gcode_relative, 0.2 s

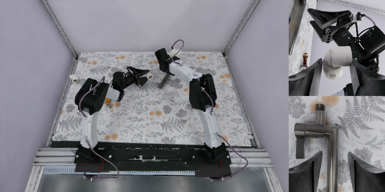R 540 -135 64, 64 -39 -66, -52 -86 1, 48. L 453 24 128, 62 -79 -2, 18 12 98, 49. Camera -108 17 853, 49 2 -87, 1 -100 -2

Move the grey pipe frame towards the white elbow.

T1 G91 G1 X0.7 Y0.2 Z0.5 A0.0 B0.1 C-0.2 S47.9
T2 G91 G1 X0.0 Y0.0 Z0.0 A0.0 B0.0 C0.0 S5.5
